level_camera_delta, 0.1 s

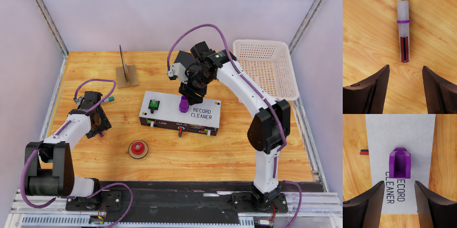R 74 797 532, -50 86 7, 15 2 99, 44. L -301 920 450, -23 89 40, 86 -2 52, 49. Camera 974, 0 87 50, 100 0 0

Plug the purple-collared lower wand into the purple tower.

R503493500501500499501 L491493509507494505501
